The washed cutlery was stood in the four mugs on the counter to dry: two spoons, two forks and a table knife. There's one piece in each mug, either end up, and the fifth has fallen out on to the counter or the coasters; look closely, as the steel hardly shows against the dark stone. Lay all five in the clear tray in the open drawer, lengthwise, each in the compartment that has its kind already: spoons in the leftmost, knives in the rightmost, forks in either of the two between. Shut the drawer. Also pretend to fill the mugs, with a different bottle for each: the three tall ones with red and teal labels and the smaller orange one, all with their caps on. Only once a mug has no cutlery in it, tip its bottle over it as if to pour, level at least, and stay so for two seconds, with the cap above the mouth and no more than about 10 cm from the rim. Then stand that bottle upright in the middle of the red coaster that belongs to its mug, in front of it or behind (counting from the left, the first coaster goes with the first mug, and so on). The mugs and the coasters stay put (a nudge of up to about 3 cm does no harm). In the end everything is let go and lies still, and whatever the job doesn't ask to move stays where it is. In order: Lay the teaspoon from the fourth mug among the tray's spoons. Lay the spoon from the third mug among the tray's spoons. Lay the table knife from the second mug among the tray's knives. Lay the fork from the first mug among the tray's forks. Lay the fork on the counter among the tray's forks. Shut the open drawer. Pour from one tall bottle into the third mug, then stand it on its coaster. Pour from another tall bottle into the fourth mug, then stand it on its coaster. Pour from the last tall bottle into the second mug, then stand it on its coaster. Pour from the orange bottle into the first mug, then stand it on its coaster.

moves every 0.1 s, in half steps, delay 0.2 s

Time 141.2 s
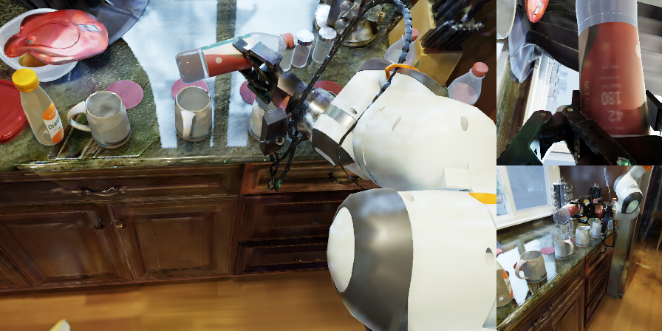C557 R508662419425495566491402482062e552589284

R526500550520494444490
R526504550520494444490
R527508552519494442490
R527514553519494442490
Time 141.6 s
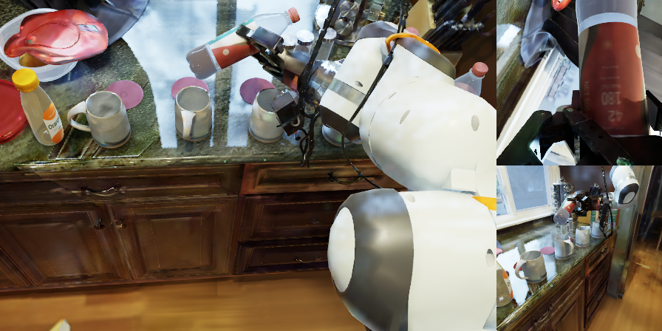C557 R511659425423509564466410472062e552589284

R528518555520494444490
R529526557520494444490
R533532560520494444490
R533538560520494444490
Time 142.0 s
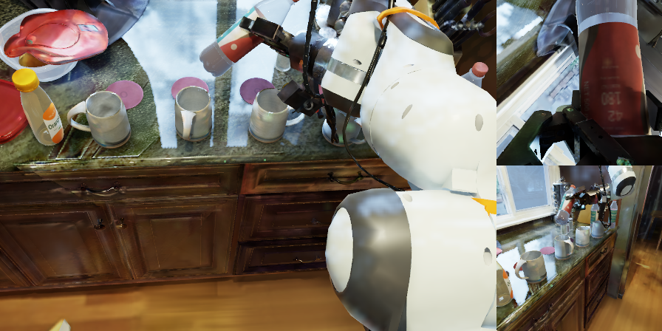C557 R515657430426522563445426462062e551589285

R533542560522494443490
R532548558522494443490
R531554556521494441490
R530564550521494441490
